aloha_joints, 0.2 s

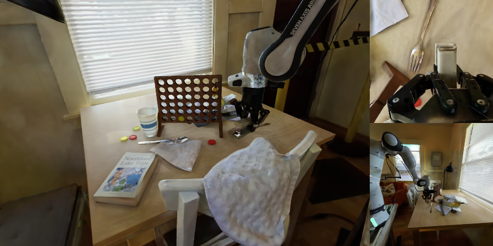R joints 19 17 -7 -140 4 157 -72, 475 102 53, 1 0 -100, -99 13 -1, 36. Camera 167 734 441, 64 -61 -47, -71 -70 -6
[0.338, 0.293, -0.118, -2.444, 0.061, 2.743, -1.248, 0.40]

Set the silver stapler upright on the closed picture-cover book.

[0.405, 0.258, -0.087, -2.430, 0.036, 2.689, -1.189, 0.00]
